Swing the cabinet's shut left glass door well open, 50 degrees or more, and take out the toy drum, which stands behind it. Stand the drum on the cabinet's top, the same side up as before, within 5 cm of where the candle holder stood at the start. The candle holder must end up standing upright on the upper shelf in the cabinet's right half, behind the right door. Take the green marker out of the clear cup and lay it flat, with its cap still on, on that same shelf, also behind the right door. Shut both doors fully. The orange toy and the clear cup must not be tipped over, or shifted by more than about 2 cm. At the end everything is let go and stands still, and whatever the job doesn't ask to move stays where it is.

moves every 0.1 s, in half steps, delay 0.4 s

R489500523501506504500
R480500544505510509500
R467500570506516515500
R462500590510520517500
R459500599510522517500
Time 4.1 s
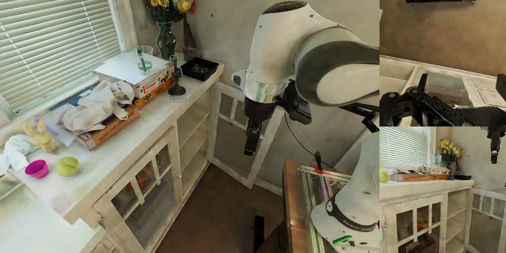C544 R541605344504600496466498406088e651521309

R468500578508518513500
R466498578510516513495
R461496584512516514495
R457496593514518516495
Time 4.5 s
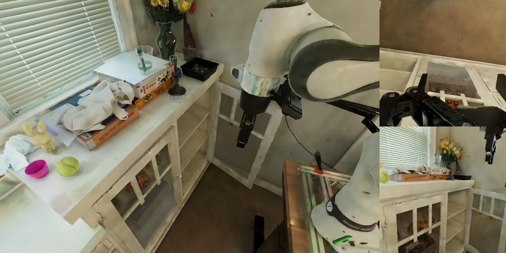C544 R537605352496600499460497408088e650521309

R466496578510514513500
R465498582510514513500
R462496586510514513500
R457496595512516516500
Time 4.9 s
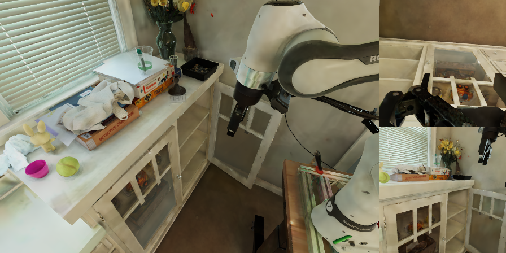C544 R532605363488599504453498412083e647520310

R465498580511514511500
R463498582513512512500
R461498586513512512500
R457496595514514514500
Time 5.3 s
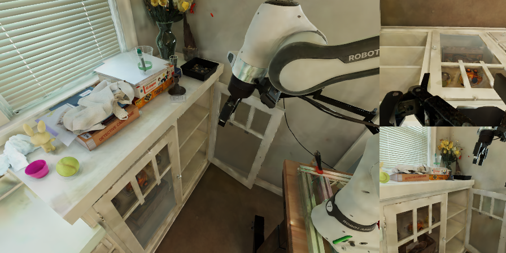C544 R527605374481598509448498415083e643519312

R465498580511512511500
R465498584513510512495
R462498588513510512495
R457496597514510514500
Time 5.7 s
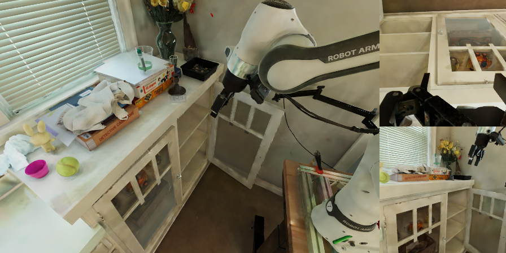C544 R521605385474595515444498417083e638518314

R465498580513510512500
R463498584513510512500
R460498588515508512500
R457496597516510514500
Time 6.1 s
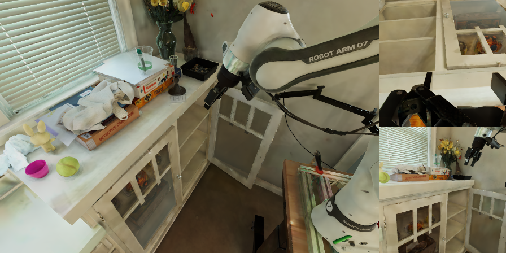C544 R516605396468592522440498420078e633517317

R465498582513508510500
R465500584513508510500
R460498588515508512500
R457496597516508514500
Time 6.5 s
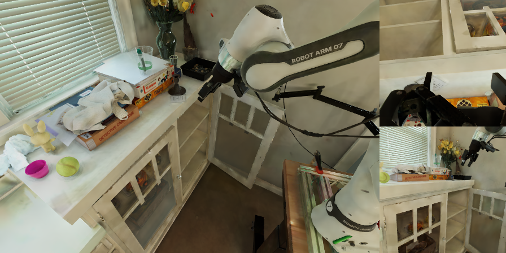C544 R511604408463588528437498422078e627517321

R465498582513506510500
R463500584513506510495
R458498587513506512495
R455496597514506514500
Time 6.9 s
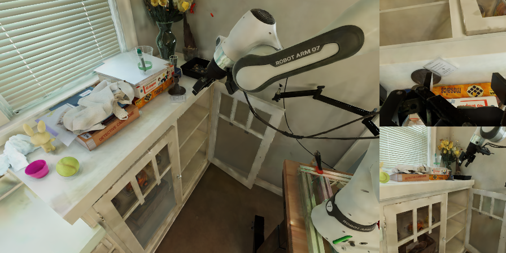C544 R506604419458584535434499424078e620518325

R463498582513504512500
R461500586513504512500
R461500584513502512500
R463498582513502512500
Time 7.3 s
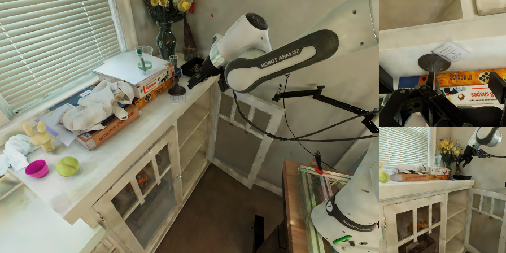C544 R502604430455579542432500427073e613520330

R466498574513500510500
R470498563511500508500
R471498551511500506500
R474496541509500505500
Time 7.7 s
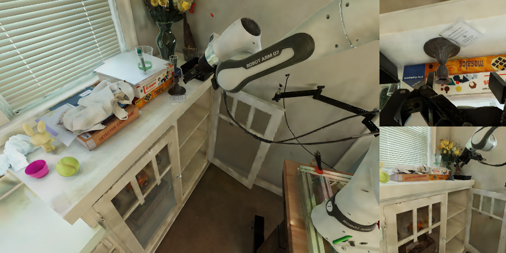C544 R497604440451573547430499429073e606522335

R479496536508498503500
R484496532506498503500
R486496530506498503500
R486496528506498503500
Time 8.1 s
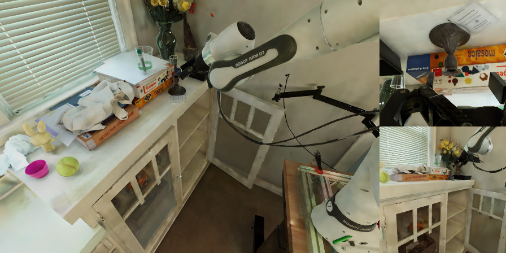C544 R493604448449569551429499430073e601525339

R484498528506498503500
R487498522506498503500
R490498517
R492498513
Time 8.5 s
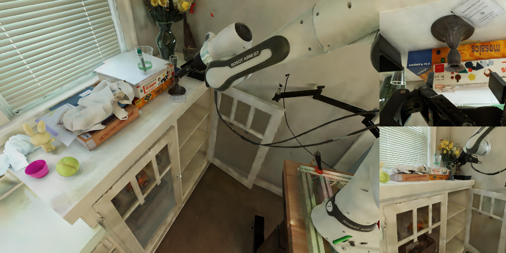C544 R492604452448567553428499430073e599527341

R495498509
R495498507
R495498507
R497500506
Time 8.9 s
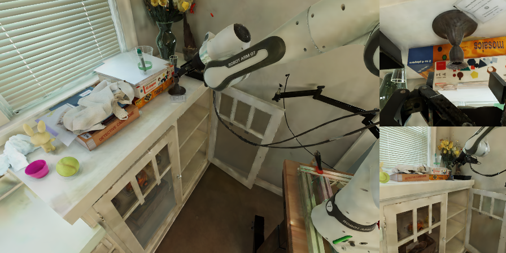C544 R491604454447566554428499430073e598528343

hold
hold
hold
hold
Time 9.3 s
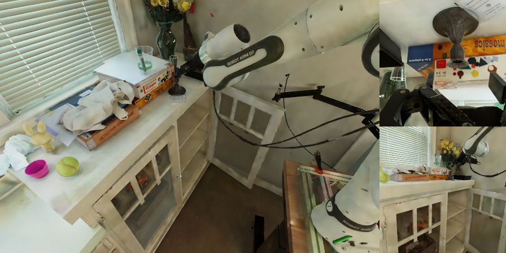C544 R490604455447565554429500430073e597528343

hold
R491510507
R482520516
R464538530500500500494
R452552542500500500494
R456546541500500500495
R456544541
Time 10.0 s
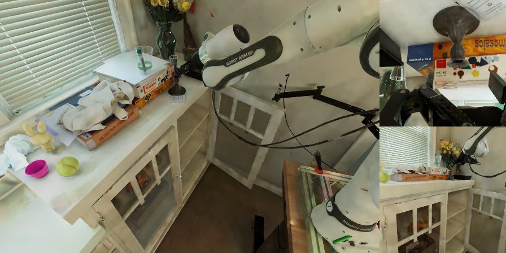C544 R490604456447565554429500430073e596529344

R461538539
R470524530
R475516523
R482510518
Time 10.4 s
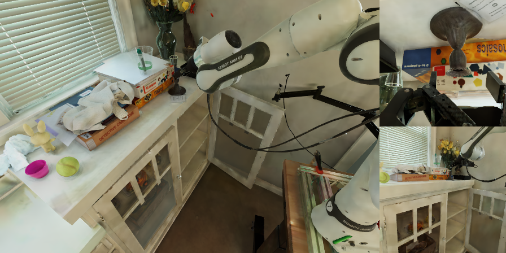C544 R485610459447566553429500430067e592533348

R486504512502500500460
R491502507502500500460
R494500503500500500460
R496500501500500500460
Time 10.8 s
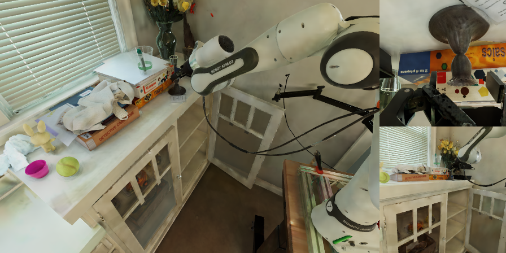C544 R481615464447566554429500430067e587538353

R498498500500500500460
R498500500500500500460
R498500500500500500460
R498500500500500500460
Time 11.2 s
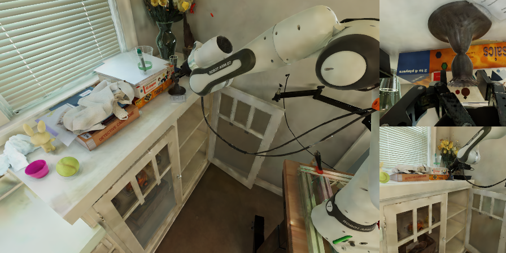C544 R480616465447565554429500430044e586539354

hold
hold
hold
hold
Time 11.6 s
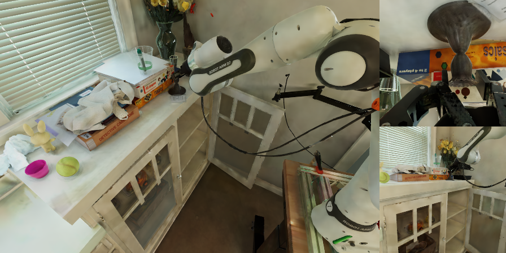C544 R479616465447565554429500430041e586539354

R503486496
R505472495
R507458493
R509446489
R512454487
R516466488
R516480488
R515488490
R515492490
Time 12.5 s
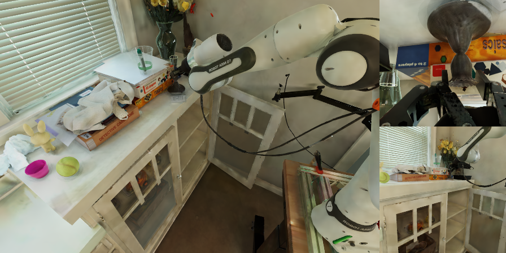C544 R478612465446564555429500430041e586539353

R515492490
R513490490
R513492490
R509496491
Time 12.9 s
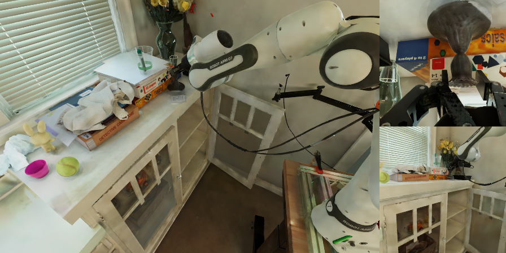C544 R479610465446564554429500429041e587538352

R507500493
R503504496
hold
hold
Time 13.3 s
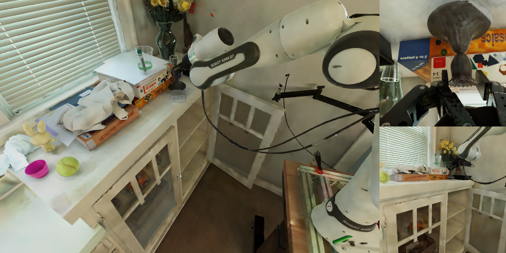C544 R480608464446565554429500429041e588537351

R497500504
R497498504
R497498504
R497498504
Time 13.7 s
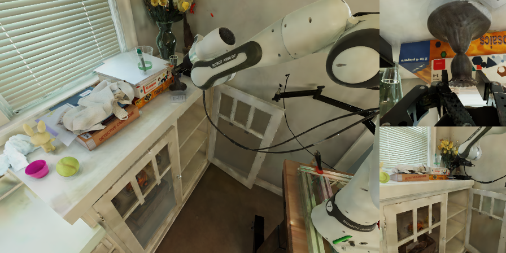C544 R481609463447566554429500430041e589536351

R497498504
R497498504
R497498504
R515498490
R535498476
R558496457500502500490
R578496442
R590494429496502497490
R575496437
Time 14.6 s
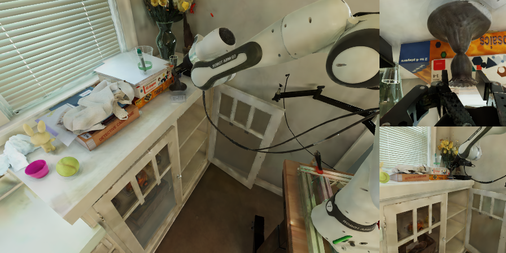C544 R481609463447565554429500430041e589535350

R577496434
R580498432498500498490
R586502429
R570502441498500498490
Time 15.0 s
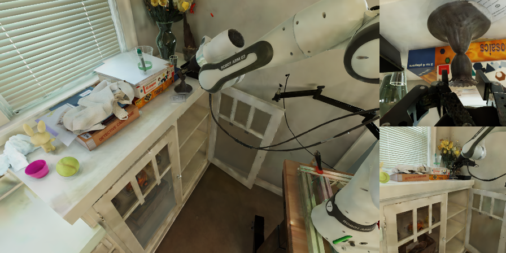C544 R489609458448566554428500431041e594531346

R570514441498502498490
R570526443499502496490
R574538441
R563558450496502497490
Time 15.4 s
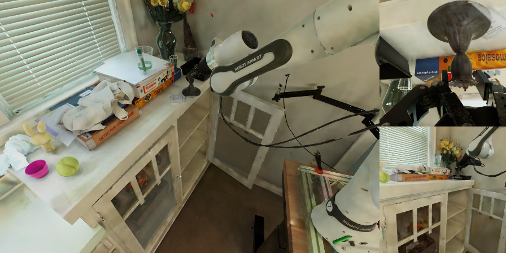C544 R499609450449567554427499431041e601525341

R552572460496502497490
R540580471496502497490
R524558485
R514564498498500500490
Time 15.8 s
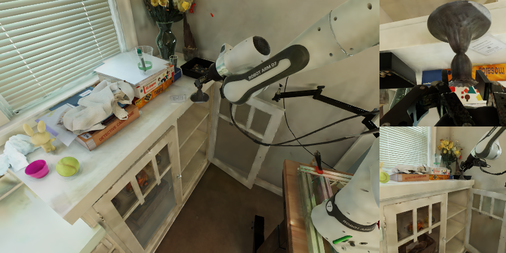C544 R509613444451569554426500432041e607523337

R505572507498500500490
R502588512498500498490
R498574512
R494578511498502500490
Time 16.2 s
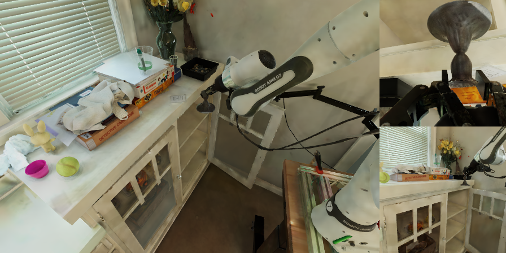C544 R515624439453571552426500433041e607523337

R492580513
R492588517498502500490
R491572519
R491576521
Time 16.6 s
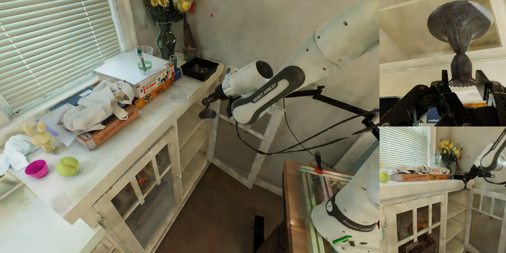C544 R517634439455573551426500433041e604525341

R489580523500502500490
R491590523498502500490
R489574523
R487578524
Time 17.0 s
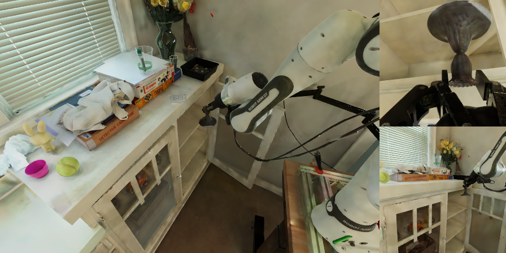C544 R518647439456575550425500434041e598530348

R484582526500500502490
R482592526
R483576524
R474578527
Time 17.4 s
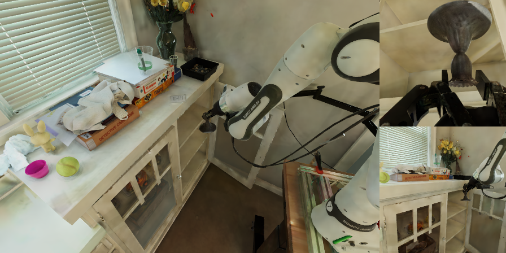C544 R519659439458576549425501434041e593535353

R468582530
R462590531
R466572528
R458574531
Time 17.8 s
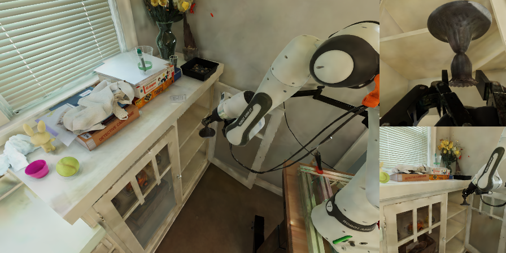C544 R518670441459577548425501434041e587542359

R451576534503498504490
R442582539505498507490
R449568534505498507490
R445570535505498507490
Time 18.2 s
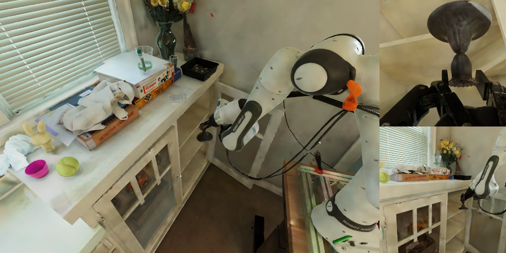C544 R515681443458577548425501434041e582551365

R438572538505498507490
R430574541507498509490
R443560535507498507490
R438558540507498507490
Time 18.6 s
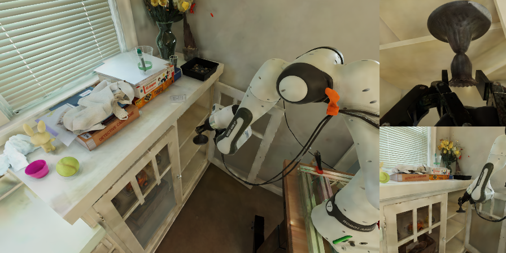C544 R510690446457577548426501433041e578561369

R431554545507498509490
R429550551509498509490
R422546558509500509490
R419544562509500509490
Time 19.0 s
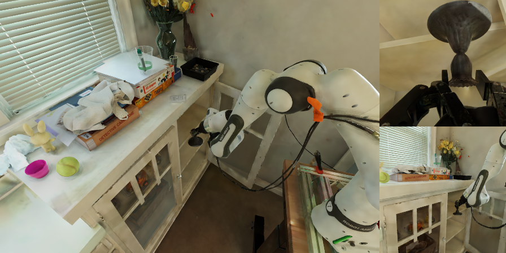C544 R503698450455575548427501432041e574571371

R428538557507500509490
R430532557507500509490
R438530554505502507490
R443526551505502507490
